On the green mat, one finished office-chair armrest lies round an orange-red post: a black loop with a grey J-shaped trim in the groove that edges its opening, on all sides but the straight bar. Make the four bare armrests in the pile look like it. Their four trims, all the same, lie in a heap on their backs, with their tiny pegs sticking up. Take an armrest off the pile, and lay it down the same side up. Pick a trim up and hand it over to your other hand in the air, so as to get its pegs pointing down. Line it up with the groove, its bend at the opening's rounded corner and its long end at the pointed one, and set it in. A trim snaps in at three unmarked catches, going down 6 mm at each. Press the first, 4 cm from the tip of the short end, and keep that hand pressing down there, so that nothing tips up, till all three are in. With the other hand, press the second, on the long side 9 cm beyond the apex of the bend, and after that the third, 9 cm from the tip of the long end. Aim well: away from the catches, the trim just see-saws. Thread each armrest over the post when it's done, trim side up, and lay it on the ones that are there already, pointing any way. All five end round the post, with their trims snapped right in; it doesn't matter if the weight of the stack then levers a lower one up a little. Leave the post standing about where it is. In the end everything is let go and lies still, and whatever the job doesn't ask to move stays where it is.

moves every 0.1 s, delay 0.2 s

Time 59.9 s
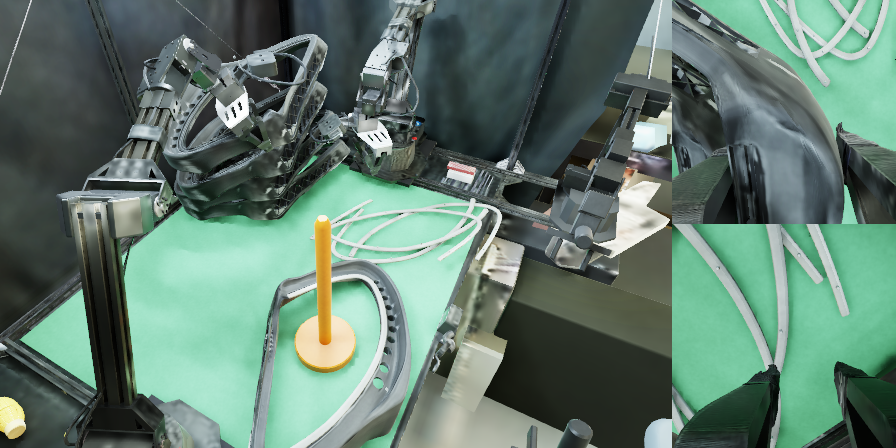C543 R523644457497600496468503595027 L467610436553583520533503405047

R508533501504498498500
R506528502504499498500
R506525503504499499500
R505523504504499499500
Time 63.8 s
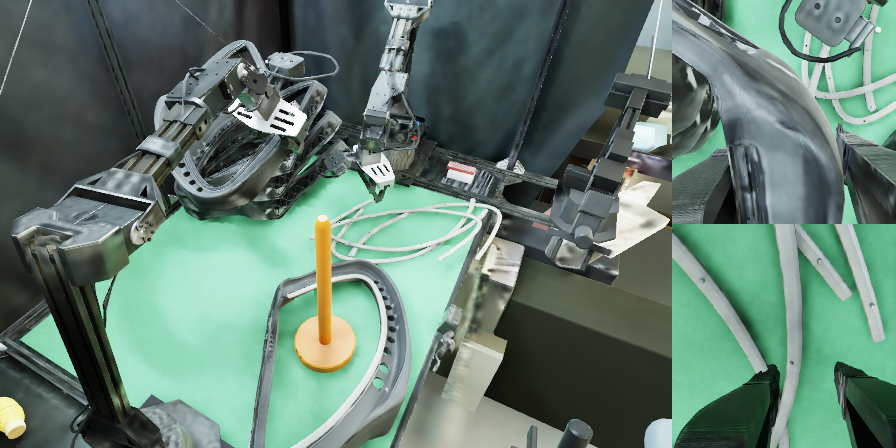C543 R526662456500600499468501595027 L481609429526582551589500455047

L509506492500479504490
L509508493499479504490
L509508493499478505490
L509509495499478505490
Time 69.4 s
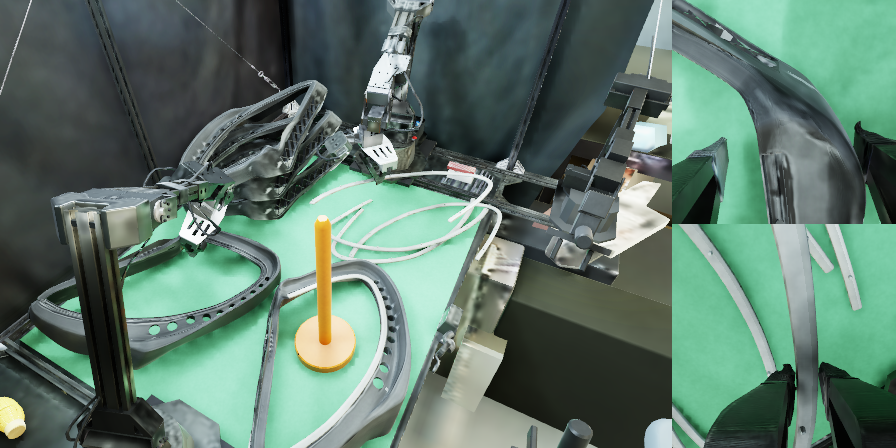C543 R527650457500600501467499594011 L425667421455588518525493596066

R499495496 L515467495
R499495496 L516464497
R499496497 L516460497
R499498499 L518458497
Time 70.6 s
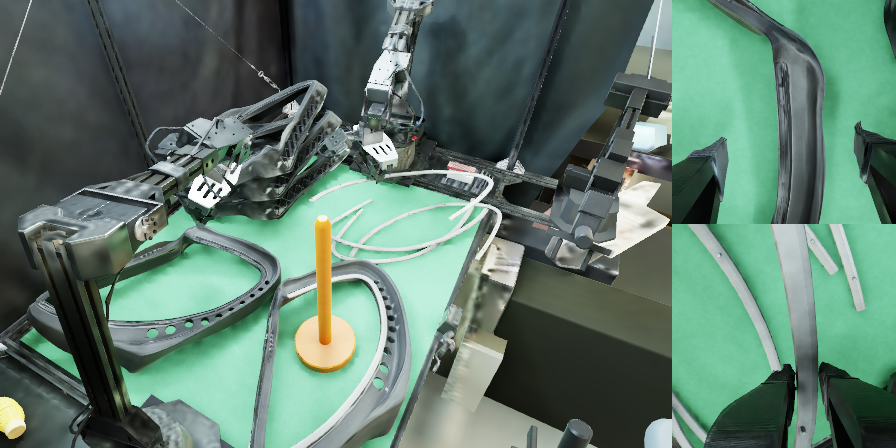C543 R526648456500600499467501594011 L437637413455588516524495597066

L507480499
L508483500
L507485500
L506485501
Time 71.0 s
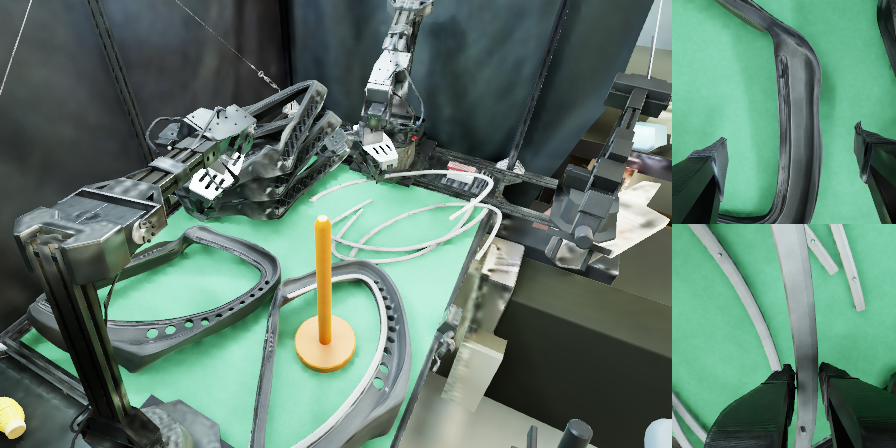C543 R526648456500600499467501594011 L439632412455588516524495597066

L506484501
L506485500
L506487501
L505489502
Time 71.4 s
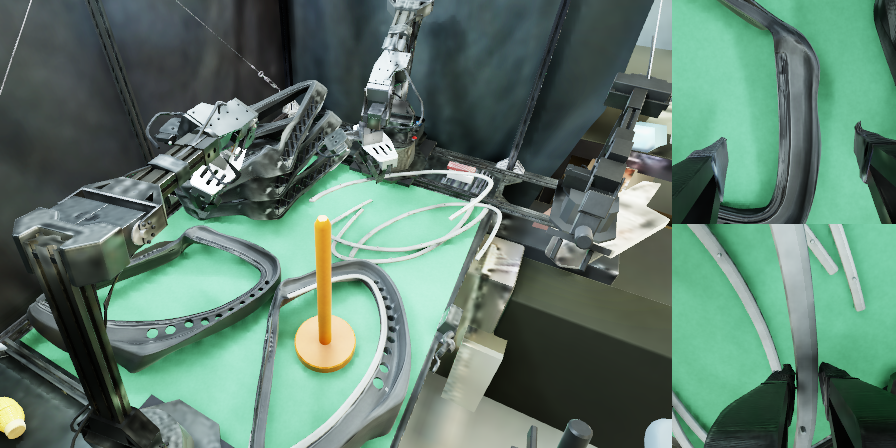C543 R526648456500600499467501594011 L440629412455588516524495597066

L503491502
L503492502
L503493502
L502493502
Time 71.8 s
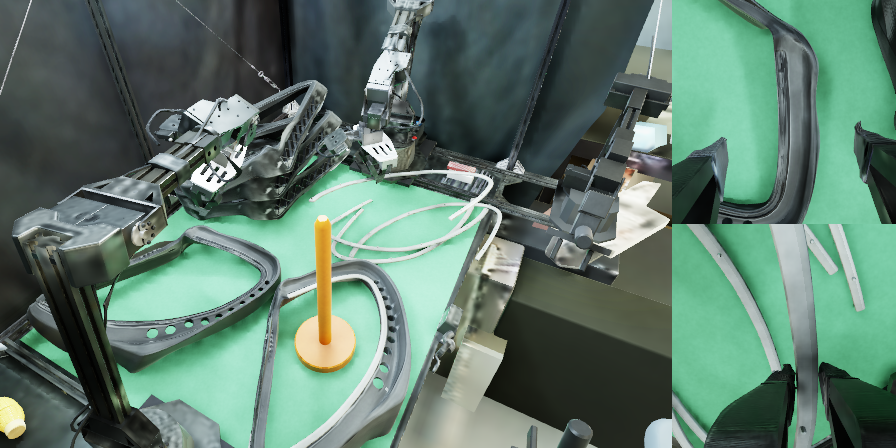C543 R526648456500600499467501594011 L441628412455588516524495597066

L503495501
L502497501
L501498501
hold
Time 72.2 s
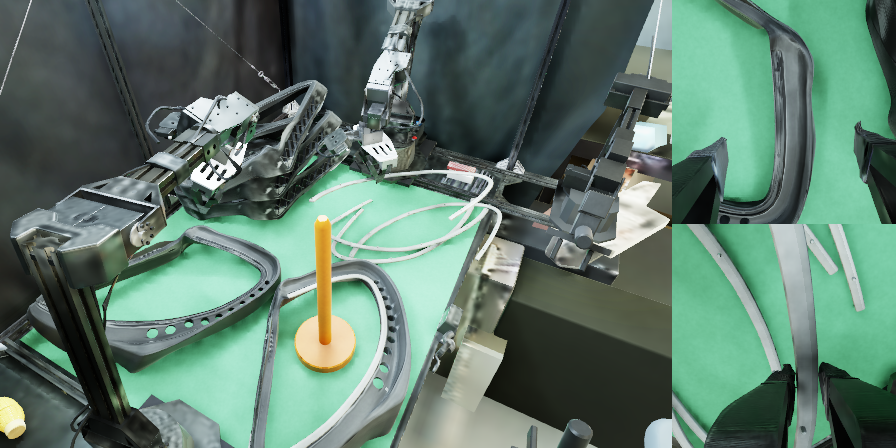C543 R526648456500600499467501594011 L441627412455588518525493597066

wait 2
R498496497498500500490 L502497499501500499500
R496492496496501501490 L504494498503502498500
R491482490492502502490 L508486496506504496500
R487475486488504503490 L511482493508506494500
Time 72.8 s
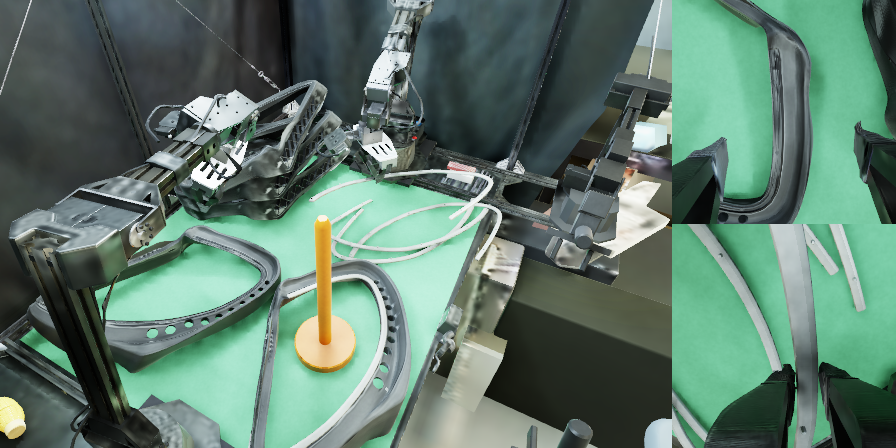C543 R526647455500600497467502594011 L442625412457588520525491596066

R482466481484505504490 L515477491511508493500
R479460477482505505490 L517474490513510492500
R477456476480506506490 L519471489514511491500
R477454475480506506490 L519471489515510491500
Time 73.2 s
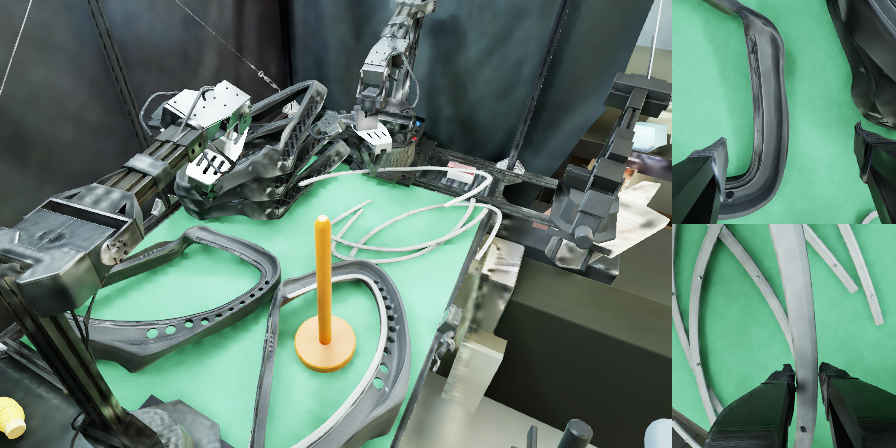C543 R520637449495598481472517595011 L447615410467587536533475591066

R476454475480506506490 L519472490515510491465
R476453474479505506490 L520473490514511491465
R477454474479505506490 L520474490514511491478
R476453474479506506490 L520473491514511491495
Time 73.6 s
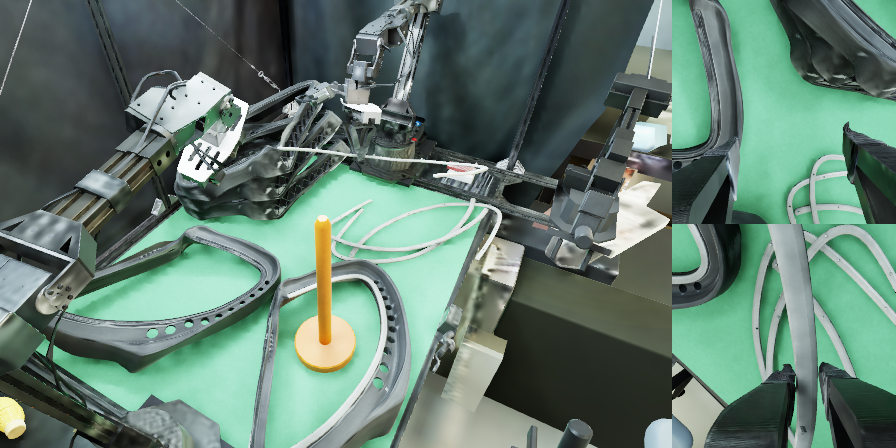C543 R512621441486590459478538590011 L453602406483581556539453579037

R476452474479506506490 L521474491514511492500
R476451474479506506490 L521475492514511492500
R476451474479506507490 L523475492514511492500
R476451474479506507490 L523475492514511492500
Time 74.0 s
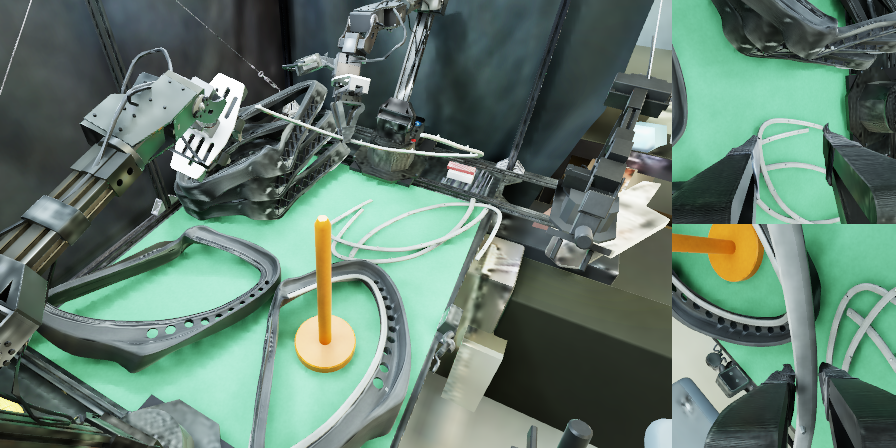C543 R504606432477576440481557580011 L460590402500569573542434562032

R476453474480506506490 L523475492514511492500
R475454474480506505490 L523475493514511492500
R475453475479506505490 L524475493514511492500
R474452475479506506490 L524476494514511492500
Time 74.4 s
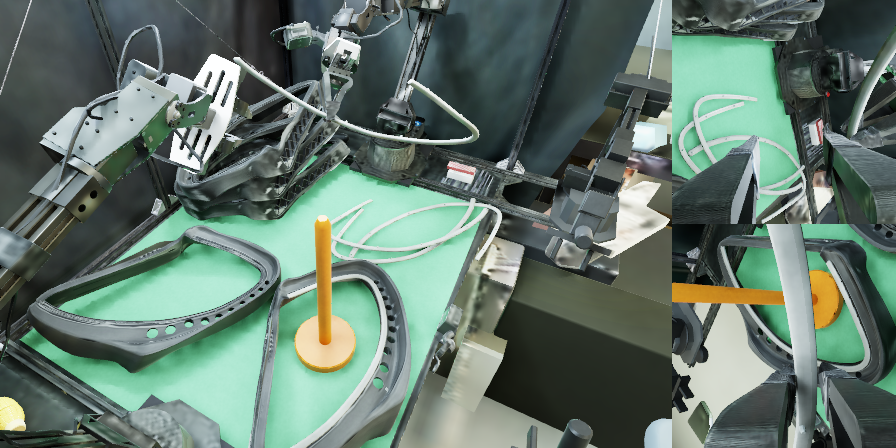C543 R496589424466558425481573565011 L467577398517551584541419542032

R474452475479506506490 L525476494514511492500
R475451476479506506490 L526476494514511492500
R475454478480506505490 L525479498513509493500
R476456479480506505490 L525484501511508494500
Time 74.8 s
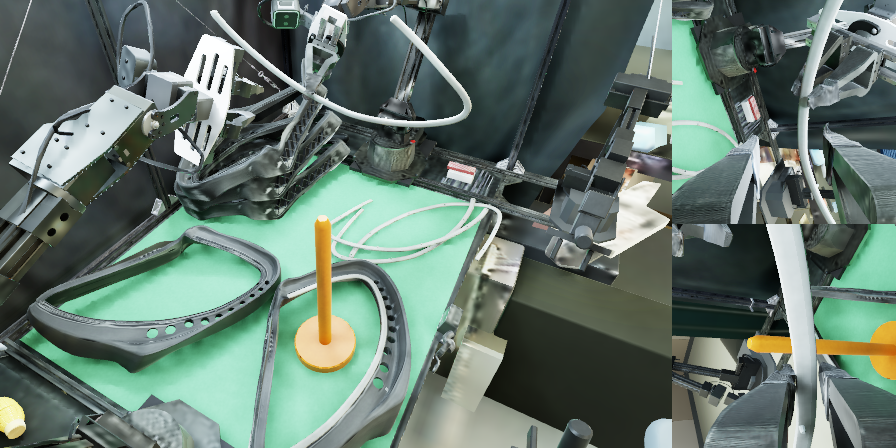C543 R486571414457533416480587544011 L475562393535528589534407516032

R482467484485504504490 L519494506507506497500
R489478489491502503490 L515502508503504498500
R493486493494501502490 L510507509
R495490495495501501490 L509511511499501500500
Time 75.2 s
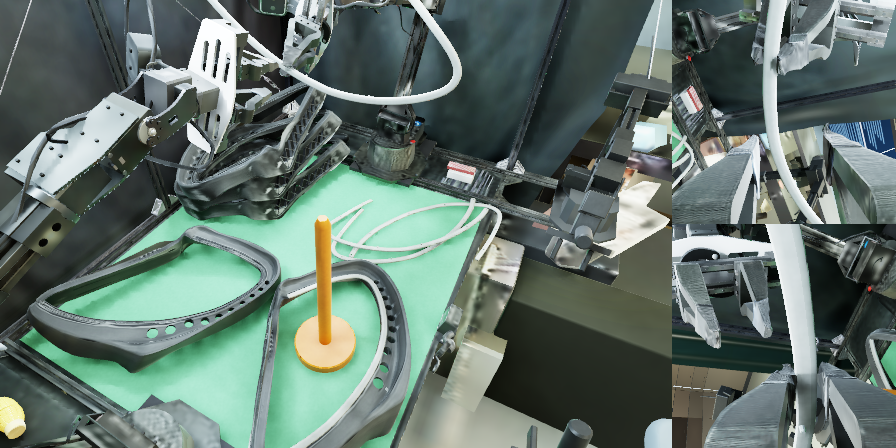C543 R481562409452518414479593531011 L480556392542516589529404504032

R495490495496501502490 L509510511
R496492496497501502490 L508510510499501501500
R497493497 L508512511
R497493498498501501490 L508511513
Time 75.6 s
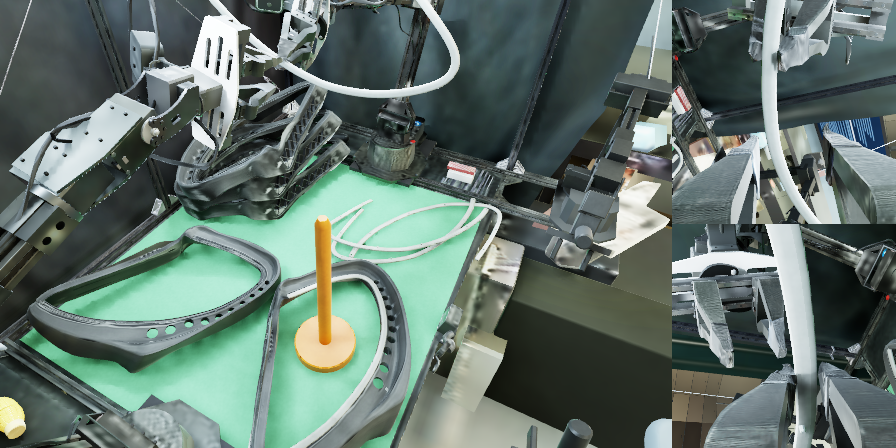C543 R479560408451515414478593528011 L481556393543515589528404502032

R498494498 L507511512
R498496498 L506511510
R499496498 L505508509
R500497498 L505508509
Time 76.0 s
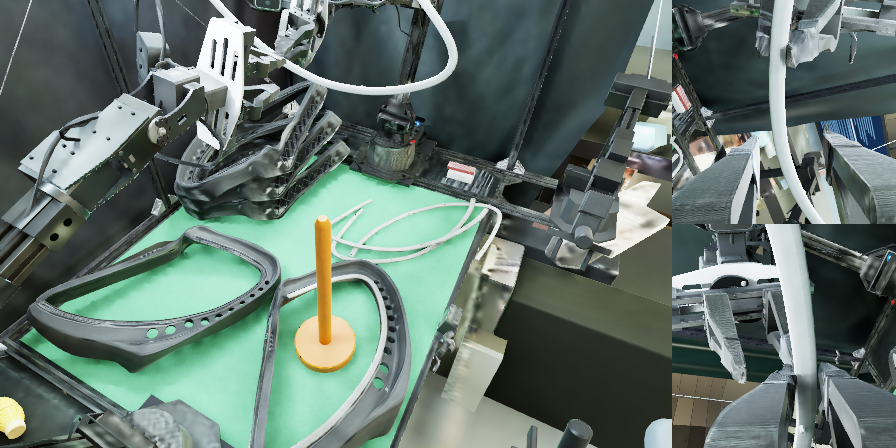C543 R479559408450514414478594528011 L482556394543515589529404503032

R500497499 L504508508
R500497499 L504507508
R500498499 L503506506
R501498498 L502502504
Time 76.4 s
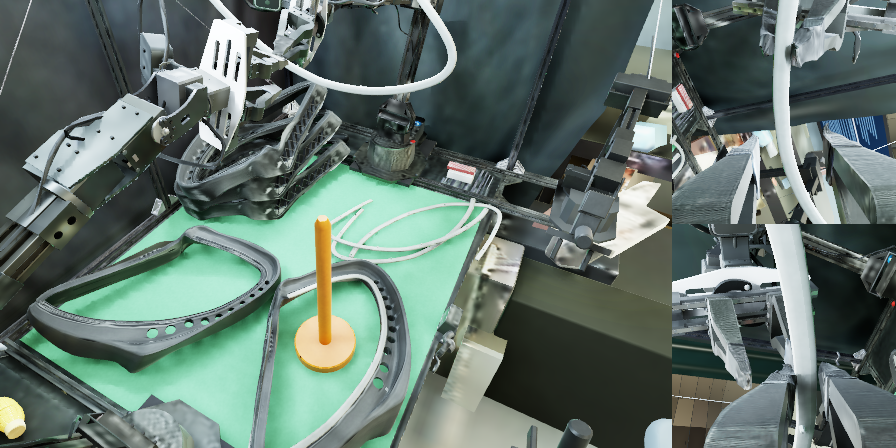C543 R478558408450513414478594527011 L483558396543516589529404503032

hold
hold
hold
hold
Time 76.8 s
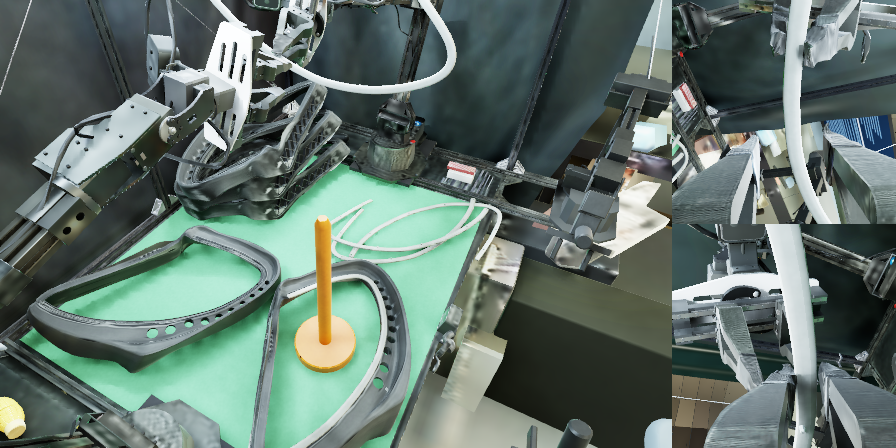C543 R478558408450513414478594527011 L484559396543517588530405504032

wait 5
L501500502
L502500505501500499500
L505500511
L506501515502500499500
L504502512
L503501510
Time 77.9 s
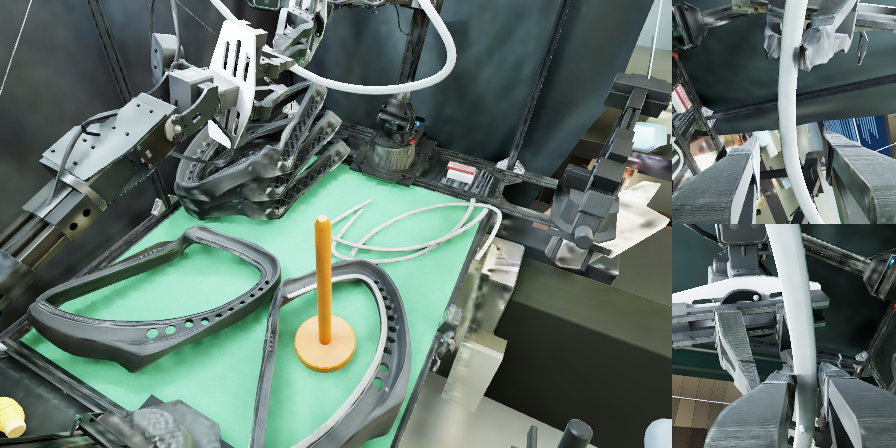C543 R478558408450513414478594527011 L486559399544516588529404502032

L503500510
L503500509
L502500509
L501499507
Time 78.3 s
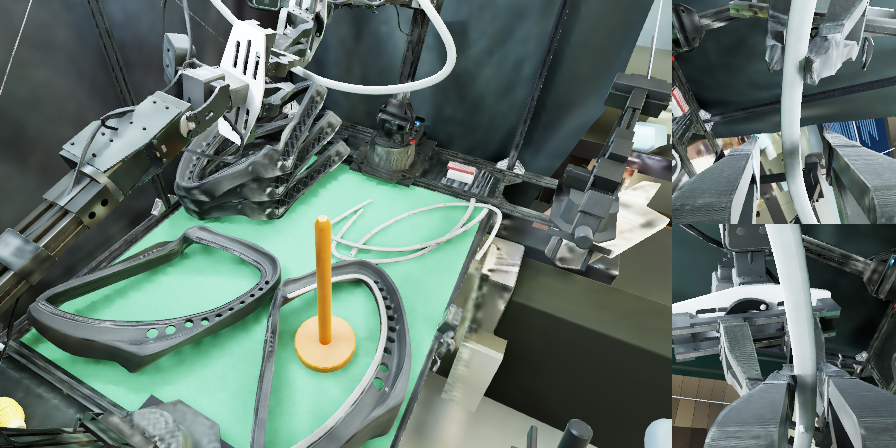C543 R478558408450513414478594527011 L487560403544515588529404502032

L501499507
L501499507
L500499505
L499499503
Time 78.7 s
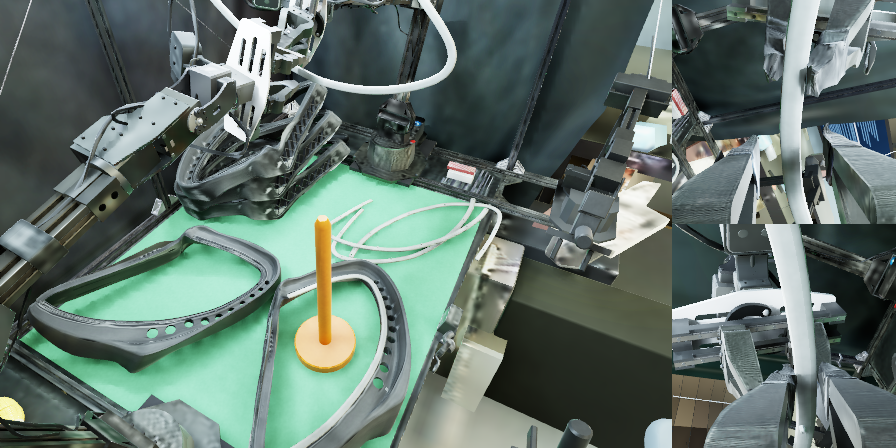C543 R478558407450513414478594527011 L489560405544515588529404502032

L498498502
L499499501
L498498501
L498498500501500500468
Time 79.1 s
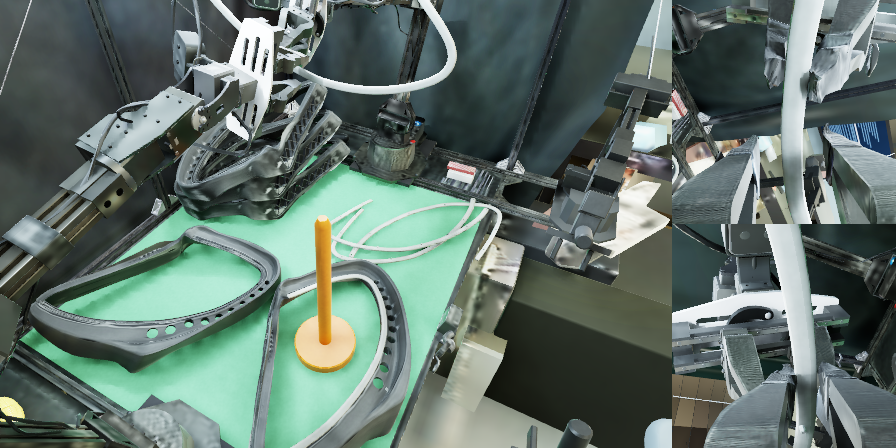C543 R478558407450513414478594527011 L489560406544515588529404502032

L498498500501500499468
L499499500501500499481
L499500500500500500489
L500501500500500500489
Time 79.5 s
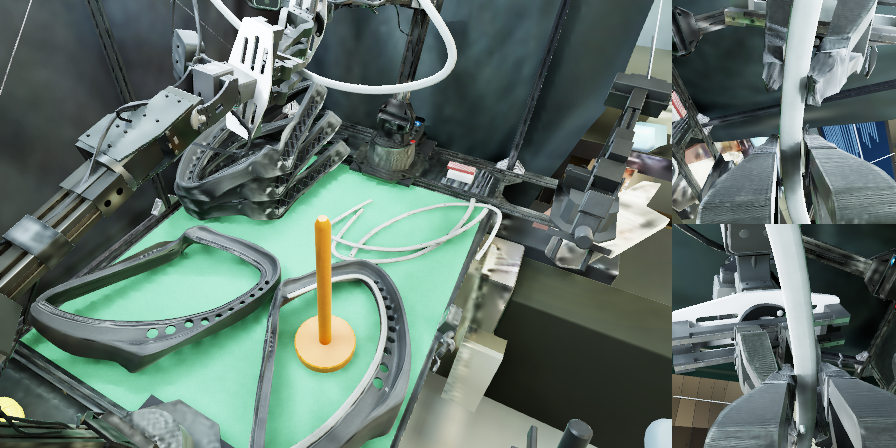C543 R478558407450513414478594527011 L489559406544514589529404501011

L500501500500500500489
hold
hold
R500502500
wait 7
R500501500500500500540
R500501500500500500540
R500500501500500500540
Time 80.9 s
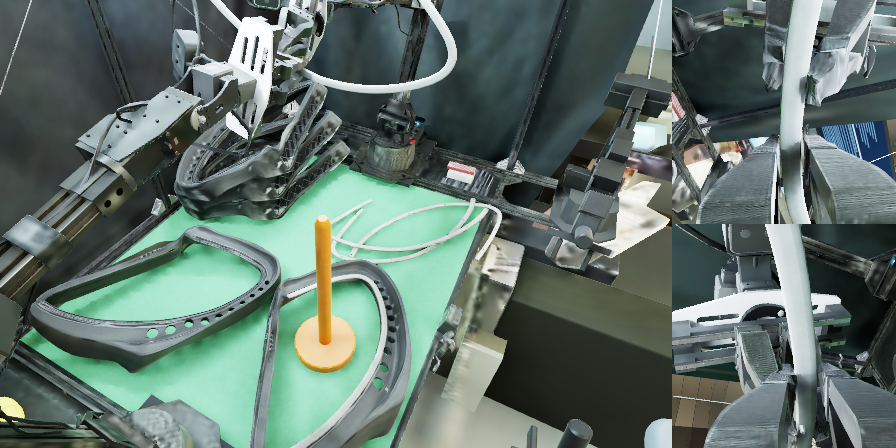C543 R478558408450513414478594527019 L489559406544514589529404501011

R501500502500500500521
R504500507500500500507 L499500496
R507498512 L498500494
R508499518501500501500 L492504490497499500490
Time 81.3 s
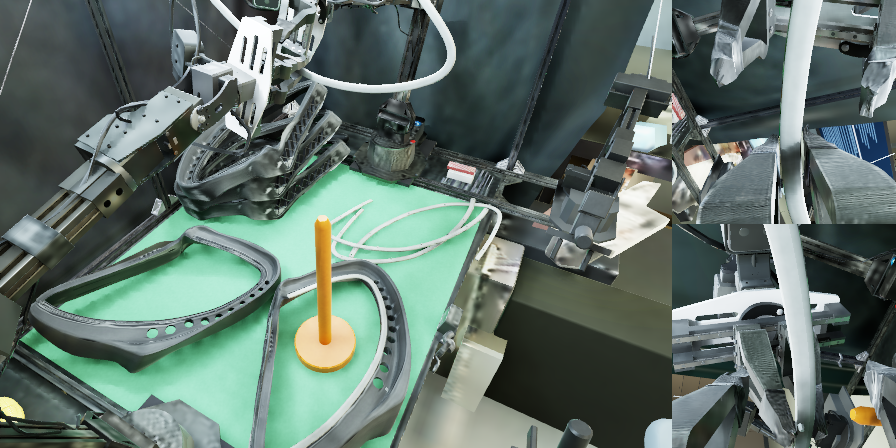C543 R479558408450513414478594527059 L488559406544514589529404501011

R507501522503500503500 L488509487495498500490
R500509522506500505500 L481517484490496501490
R493515521509500507500 L476524484487494502490
R485522516512500509500 L473529485484492502490
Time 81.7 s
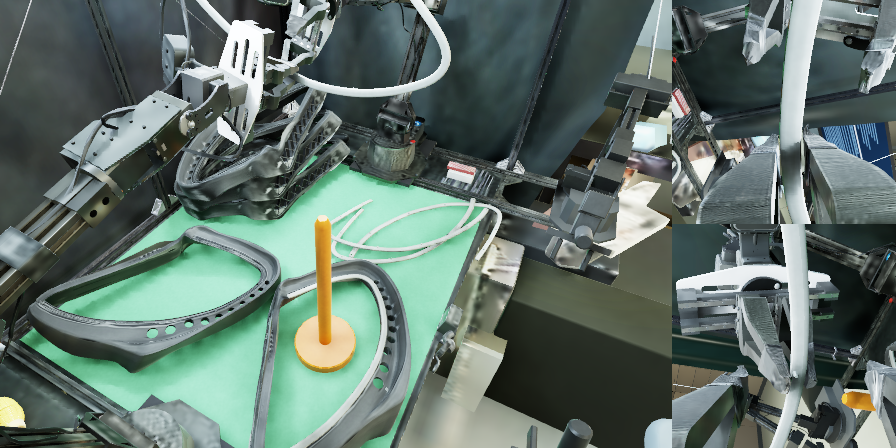C543 R482559414451514414472591531059 L483562401541520589528404509011

R481525512513499510500 L473532486483491502490
R484521508510500507500 L480526491487493502490
R482524508510500506500 L480528491486494502490
R480528507512499508500 L478531490485493502490
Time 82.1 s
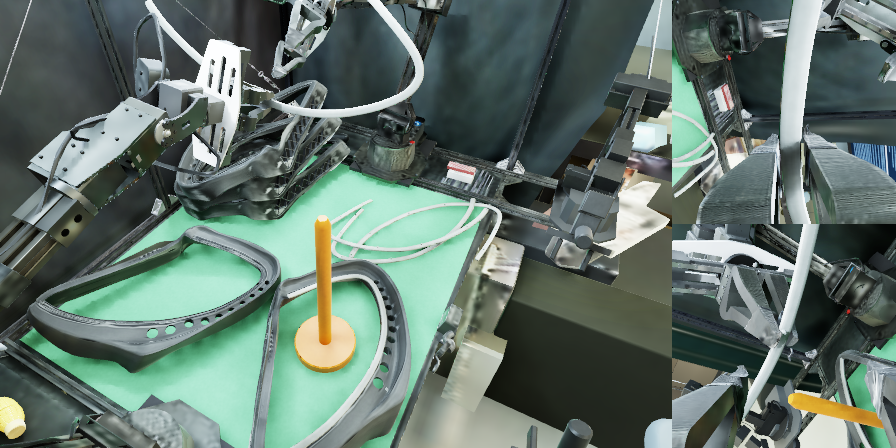C543 R478565418450519415461582541059 L475570396533534588527407526011

R481523507510500506500 L481526492487493501490
R480524507510499507500 L482527490486493501490
R478527508512498509500 L479531489484492502490
R481524507509500506500 L483526491487494502490
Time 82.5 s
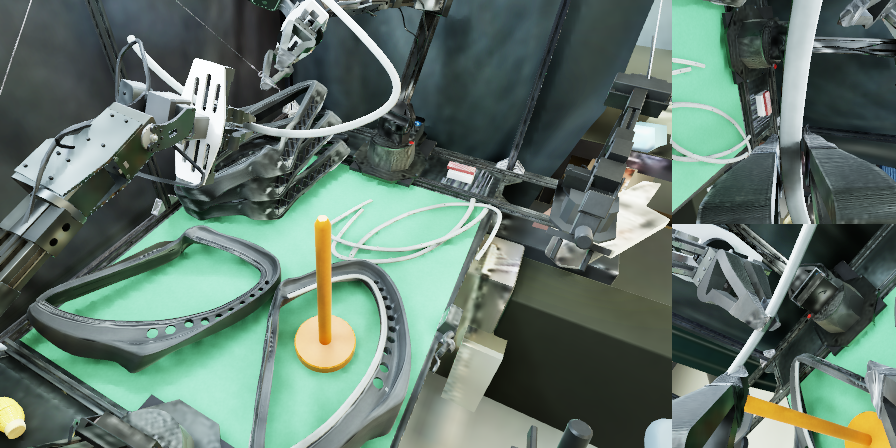C543 R473572420450524417450571550059 L469578393526548584525413542011

R480524508509500506500 L482528490486493502490
R479527509511498509500 L480532488485492501490
R480522509509499507500 L483528490487493501490
R479524509509500506500 L482528489486493502490
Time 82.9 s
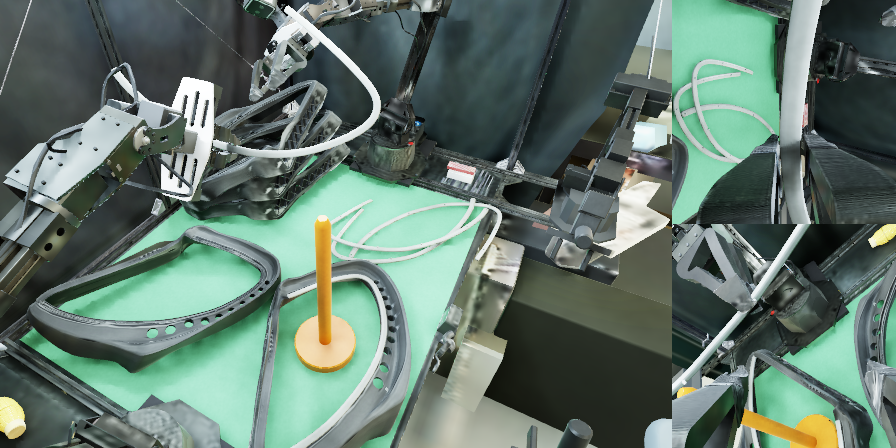C543 R466582422450530419439554558059 L460587388517562576521422559011

R479526510511499508500 L480531487484492502490
R481523509509499506500 L482528489486493501490
R479523510509500507500 L482528489486493501490
R478525510510499508500 L481533487485492501490
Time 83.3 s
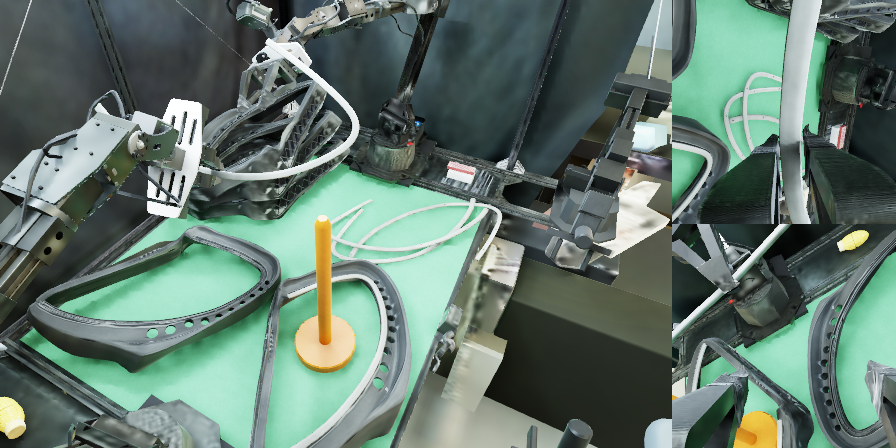C543 R461588424449534421433541561059 L454595385510572569517431570011

R480523509508499507500 L483529488486493501490
R481522510508499506500 L482530487486493501490
R480522511508500507500 L479533485484492501490
R483520509507500505500 L482530487486493501490
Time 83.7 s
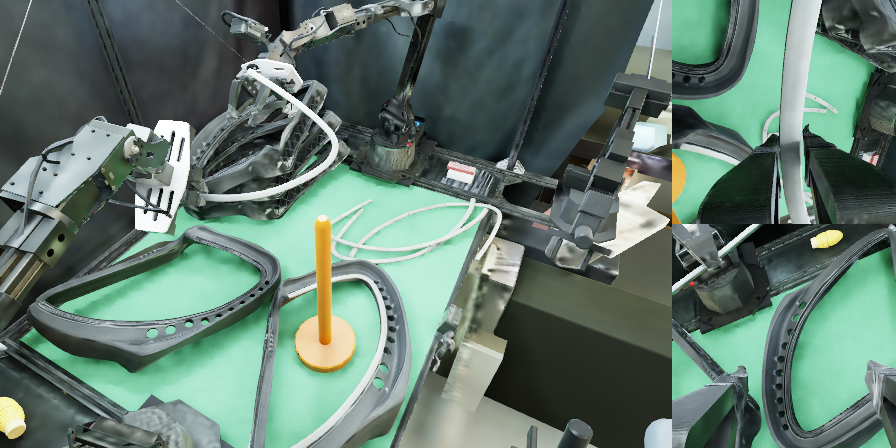C543 R455596426448537423426525563059 L448603380504581558511442581011

R486516508505501503500 L482530488485493501490
R487514507505501503500 L482534486484493501490
R489511507503501502500 L484531488485493501490
R492506506 L483532487485493501490
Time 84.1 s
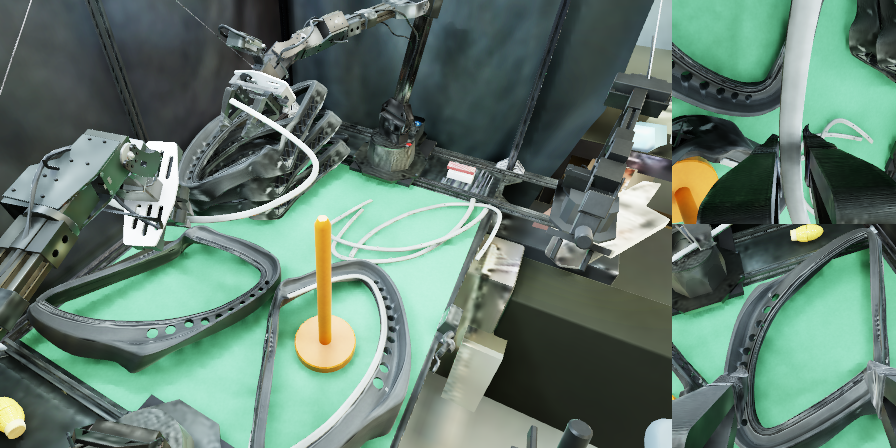C543 R451602428446540426423513563059 L441612376498589545503455589011

R494505505500502499500 L482535486483493501490
R495503505 L484531487485493501490
R496502504 L484533487485493501490
R496503504 L484537488484493501490
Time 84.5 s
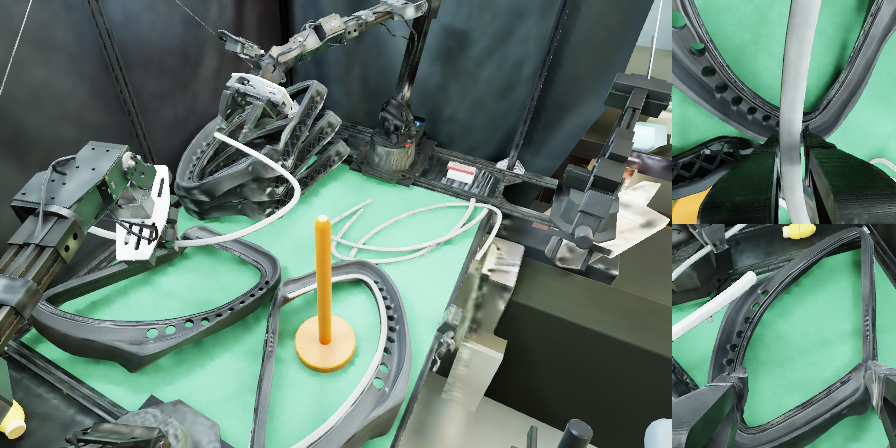C543 R450603428445540426423511563059 L435622372493595530495470595011

R496501504 L485533489485493501490
R496502504 L485535489485493501490
R497502504 L485539490484493501490
R499501502 L487536491485493501490
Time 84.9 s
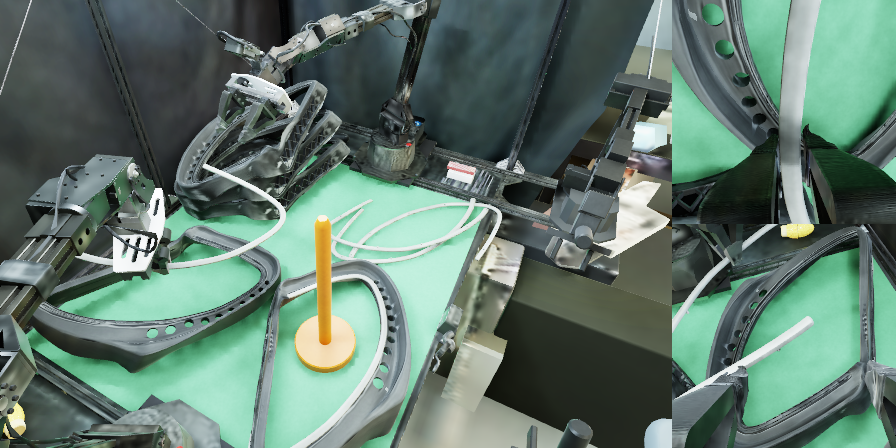C543 R449603429445540427424511564059 L430632369490598515488484598011

L489534492487494500490
L491531492489495500490
L491528493491496501490
L494522493492497501490
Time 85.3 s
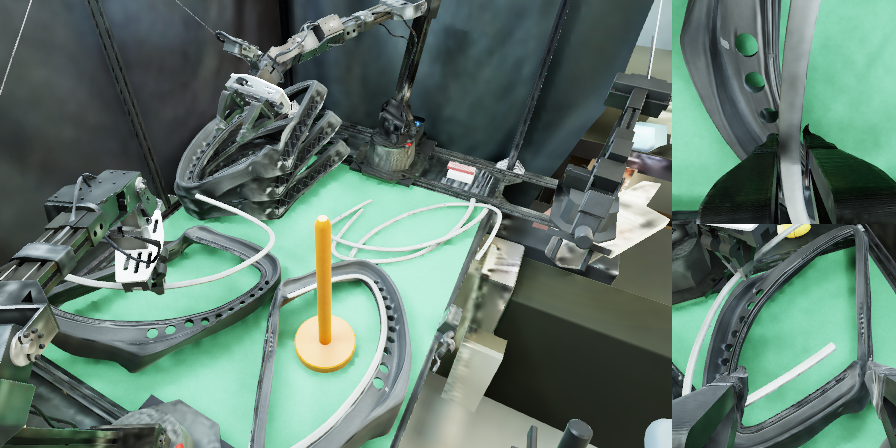C543 R449604429445540427424512564059 L425644367489599500481498598011

L496518495494497500490
L497516495495498500490
L497515494495498500490
L498513494496498500490
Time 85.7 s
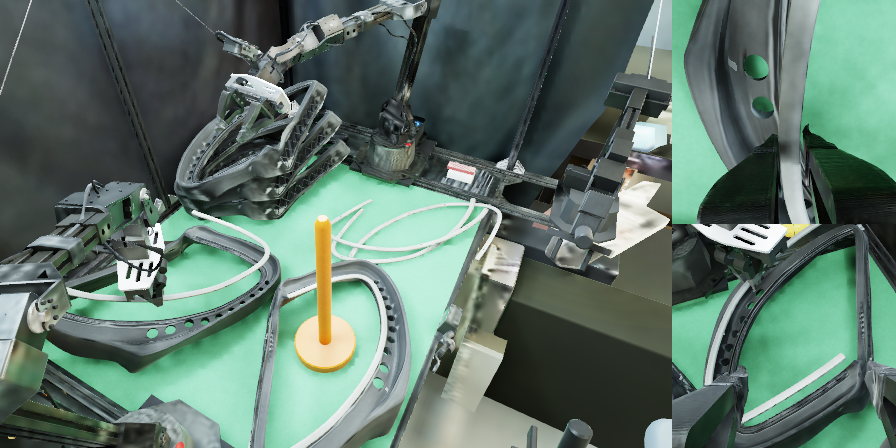C543 R449604430445540427424512564059 L424650367489599494479503598011

L498512495496498500490
L498509495497498500490
L499510495497499500490
L499510495
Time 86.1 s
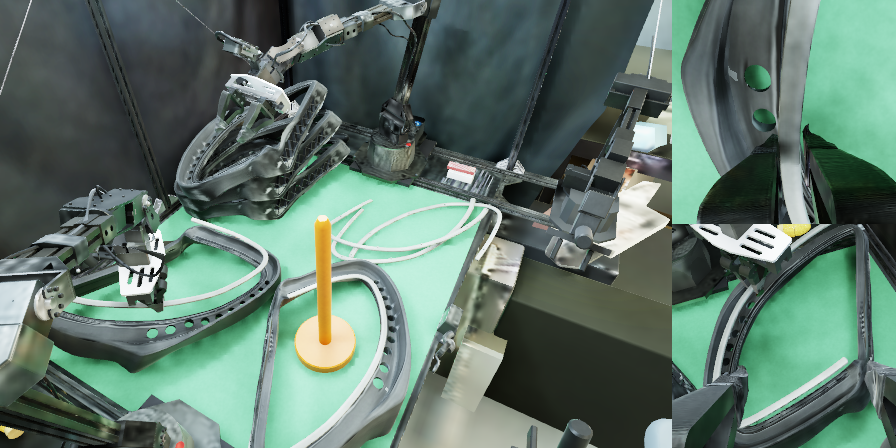C543 R449604430445541427424512564059 L423653366489599492478505597011

L499508495
L500505495
L500504496
L500504495497499500490
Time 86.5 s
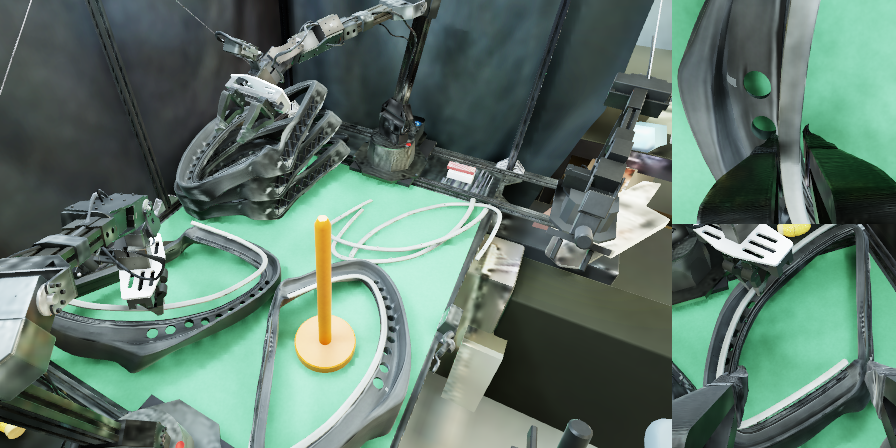C543 R449604430445541427424512564059 L423654366489599493478505597011

L501503495
L500503496
L500502497
L500502497
L500501498
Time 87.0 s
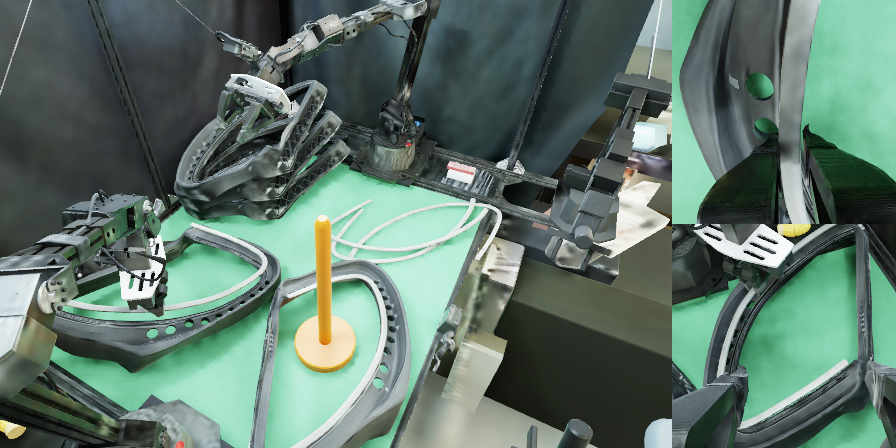C543 R449604430445541427424512564059 L423655366489599491477506597011

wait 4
L500501500
L500503500
L499505501
L499508500
L499509500501500499490
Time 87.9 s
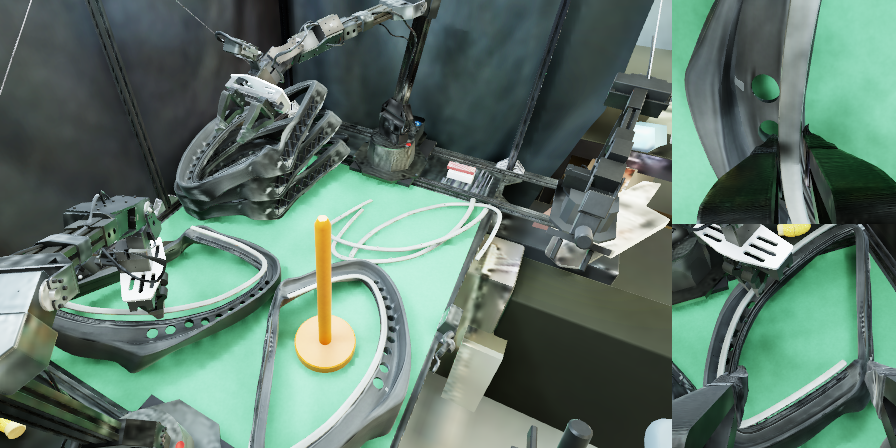C543 R449604430445541427424512564059 L423656365489599490477507597011

L499510500
L499509500
L500507501
L500506500
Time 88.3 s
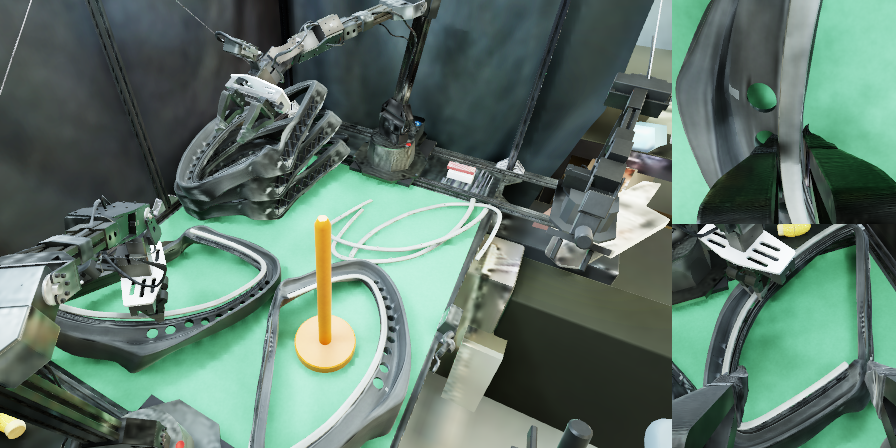C543 R449604430445541427424512564059 L422659365489599491476507597011

L500505500
L500504500
L500503500
hold
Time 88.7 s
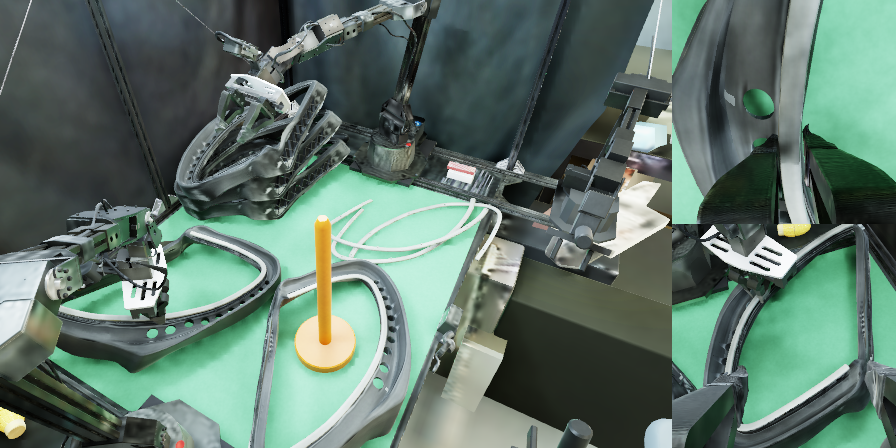C543 R449604430445541427424512564059 L422661366489599491476507597011

hold
hold
hold
R499501500
R499502499501500499500
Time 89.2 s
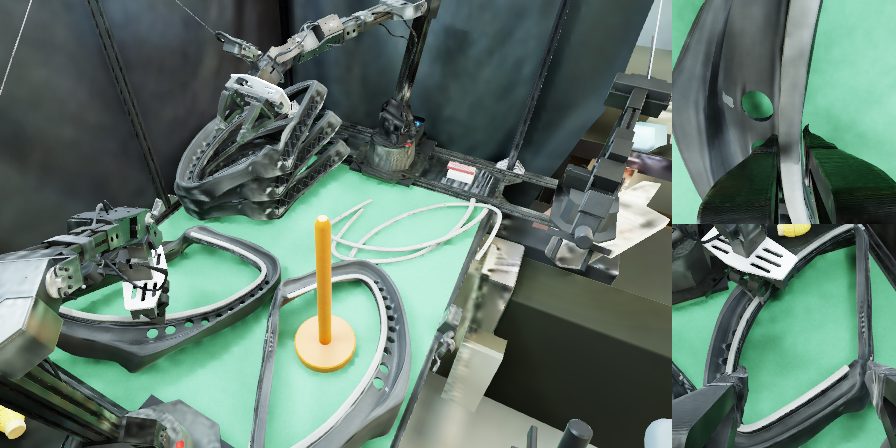C543 R449604430445541427424512564059 L422661365489599491477507597011

R496509499501503495460 L500500500500500500514
R493514498502505492460 L500500501501500500509
R489521496503507489460 L500500501501500500507
R488526494504508486473
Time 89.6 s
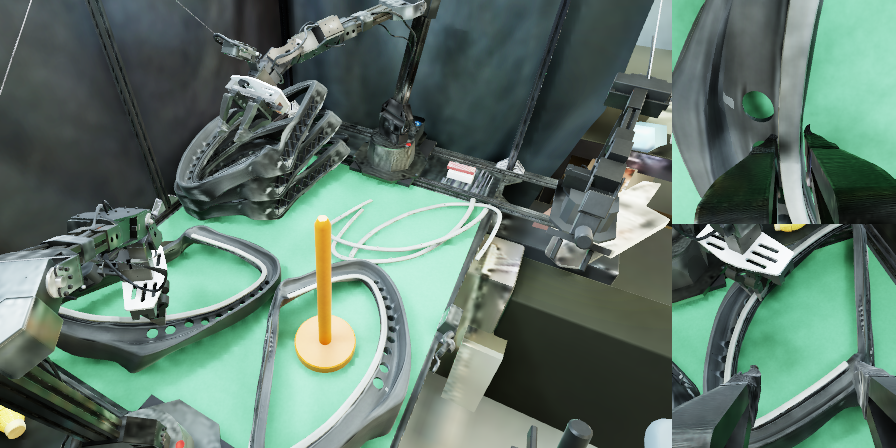C543 R448606430444544430428516567027 L422661366490599491477507597020

R487529493505509485487 L501497500
R487530492506509485500 L500496500
R489530491506509485500 L501490501
R488528490507510485500 L502484503
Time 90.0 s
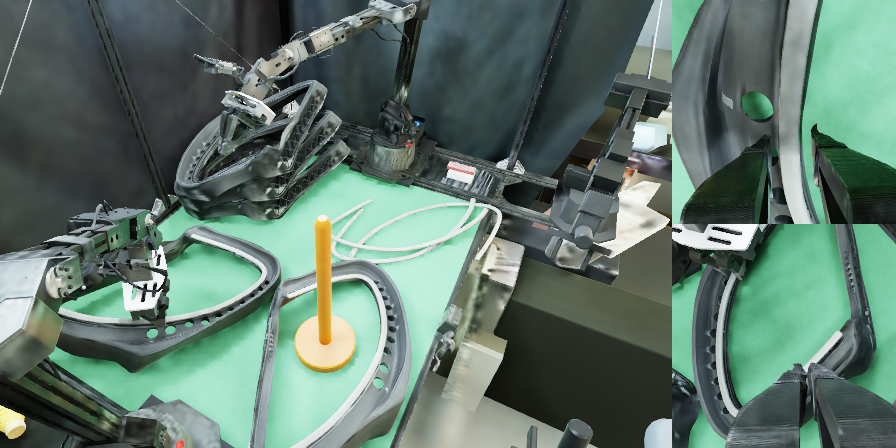C543 R443618430446560441444528578000 L422661365490599490477507597020

R489526489507511485500 L509480508
R490525489508511486500 L516478513
R491523489508511488500 L526483519501501501500
R493521490508510488500 L534488522
